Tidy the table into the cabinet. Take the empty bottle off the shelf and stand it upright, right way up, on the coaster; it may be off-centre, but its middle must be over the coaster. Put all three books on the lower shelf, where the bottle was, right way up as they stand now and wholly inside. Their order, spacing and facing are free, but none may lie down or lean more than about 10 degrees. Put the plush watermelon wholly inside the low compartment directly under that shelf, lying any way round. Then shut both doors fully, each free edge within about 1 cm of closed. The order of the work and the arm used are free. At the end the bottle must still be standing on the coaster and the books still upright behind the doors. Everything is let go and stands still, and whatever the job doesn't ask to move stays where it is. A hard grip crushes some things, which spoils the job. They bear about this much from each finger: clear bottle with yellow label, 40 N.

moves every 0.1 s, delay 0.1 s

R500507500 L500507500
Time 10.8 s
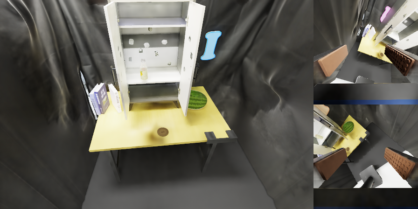C540 R627567310503582557578533447076 L368569328499564577588464531076 E500539

R500514500 L501513501
R500516500 L502515501
R500516501 L502515500
R500516501 L502515501
R500517500 L502515502
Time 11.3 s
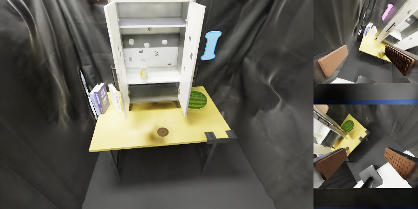C540 R627574310503582557578534447076 L367576328498565576588465532076 E500539

R499516500 L501515501
R500518500 L501517501
R501518500 L501516501
R500517500 L501516500
R500517500 L500516501
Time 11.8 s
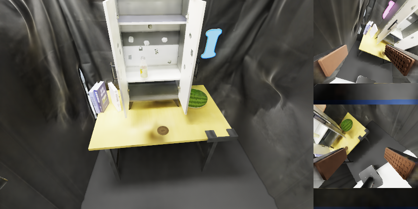C540 R627575308504582557577534446076 L368576331500565576588464530076 E500539

R500517501 L500517501
R500517501 L501517501
R500518500 L501517501
R500518500 L500517501
R500518500 L500517501
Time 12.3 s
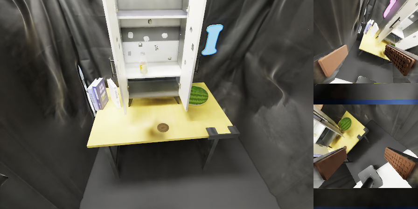C539 R629576310503583556578534447076 L369578329499564577588464531076 E500539

R500517500 L501516501
R501517501 L501516501
R501517501 L501517501
R500518500 L500517501
R500518500 L500517501
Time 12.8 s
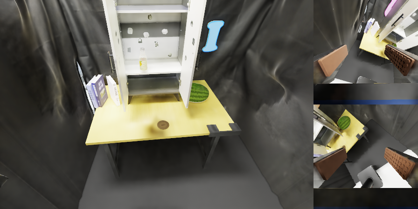C539 R630578307503582557578534447076 L371579326499564577588464531076 E500539

R500518500 L501517501
R500517500 L501517500
R500517501 L500516501
R500518501 L500516501
R500518500 L501517501
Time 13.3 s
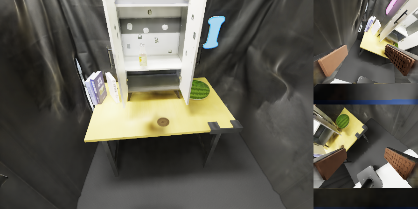C539 R630577306503582556577534446076 L370578326500564577588464531076 E500539

R500518500 L501517501
R500517500 L501517500
R501517501 L500517501
R500517501 L500517501
R500518500 L501517501
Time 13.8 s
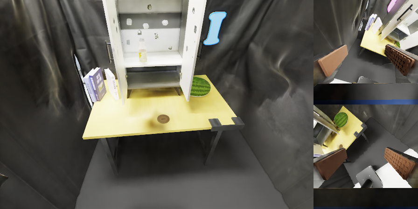C540 R630576308503582556578533447076 L370578325498564576587464532076 E500539

R500518500 L501516501
R500518500 L500516501
R501517500 L500516501
R501517501 L501517501
R500518501 L501517501
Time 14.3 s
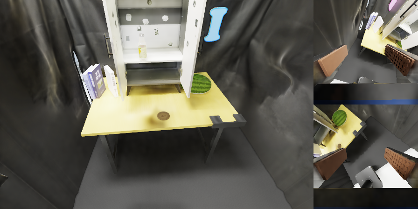C540 R629577309503582556578534447076 L369578326499564577588464532076 E500539

R500518500 L500517501
R500517500 L500517501
R500517501 L501517501
R500518500 L501516501
R500518500 L500516501
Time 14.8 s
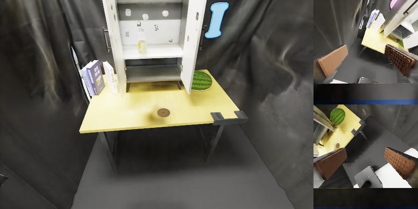C540 R629576308503582556578533446076 L370578328499564577588464531076 E500539

R500517501 L500517501
R501517500 L501517501
R501518500 L501517501
R500517501 L501517500
R500517500 L501517500
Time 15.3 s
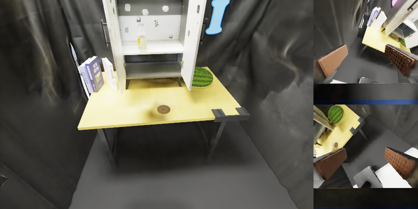C539 R630575303503582556578533447076 L370577322499564577588464531076 E500539

R500511500 L500509501
R500504501 L500503501
hold
hold
hold
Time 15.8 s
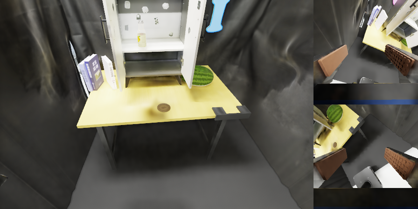C540 R629577308503582556578533447076 L369578326499564577588464531076 E500539

B505499502
B510499503
B515498504
B518498504
B519497504
B519497504
B519497504
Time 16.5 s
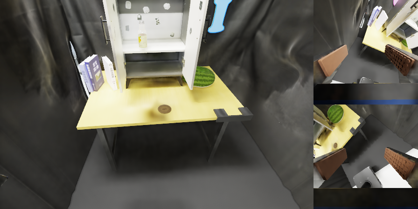C539 R630575308503582557578533448076 L370577324498564577587464532076 E500539

B519497504
B519496504
B519496504
B519496505
B519497505
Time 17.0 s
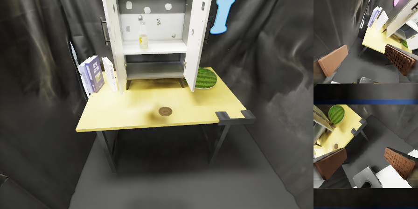C540 R628576309503582557578533447076 L368578327499564577588464532076 E500539

B518497504
B518497504
B518496504
B519496504
B519496504
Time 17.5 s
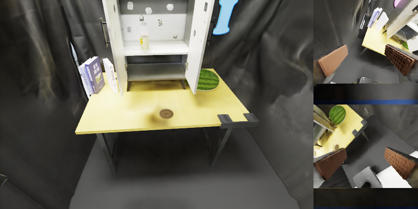C540 R630574309504582557578533446076 L370575328499564577588464531076 E500539

B519497505
B519497505
B519497504
B519497504
B519496504
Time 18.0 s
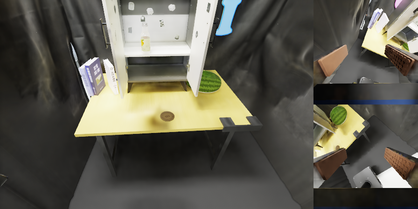C540 R627575310504582557578533446076 L368577329499564577588464531076 E500539

B519496504
B519496505
B519496505
B519497504
B519497504
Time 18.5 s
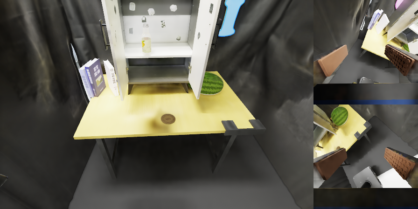C539 R627577312504582557578533447076 L368578332499564577588464531076 E500539

B519497504
B519497504
B519496505
B519496505
B519496504
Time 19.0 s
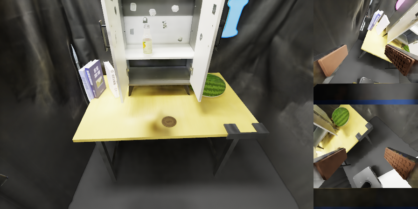C539 R628575312504582557578533447076 L368577331499564577588464531076 E500539

B519496504
B519497504
B519497504
B519497504
B518497504
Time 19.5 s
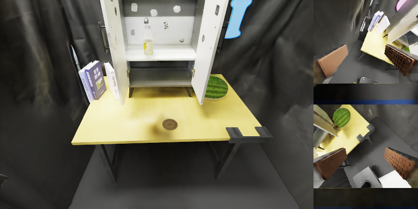C539 R628576307504582557577533446076 L368577327500564577588464531076 E500539

B518496505
B518496505
B519496504
B519496504
B519497504
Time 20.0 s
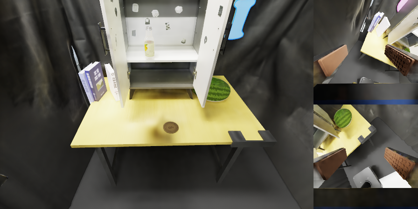C540 R627577310504582557578533447076 L368578329499564577588464531076 E500539

B519497504
B519497504
B519497505
B519496505
B519496504
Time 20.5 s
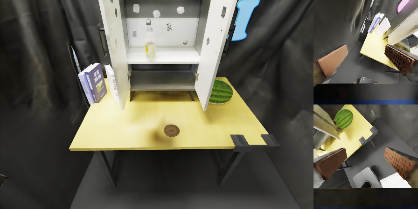C540 R628574306504582557577533446076 L369576328500564577588464530076 E500539

B519496504
B519497504
B519497505
B519497504
B519497504
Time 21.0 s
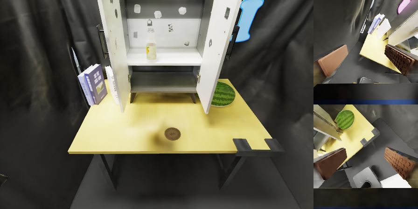C540 R625578303504582557578533446076 L365579323499564577588464531076 E500539

B518497504
B518497504
B518496505
B519496504
B519496504
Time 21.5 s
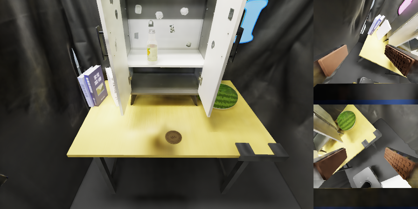C540 R628575304505582556576533445076 L369577330501564577589464529076 E500539

B519497504
B519497505
B519497505
B519497504
B519497504
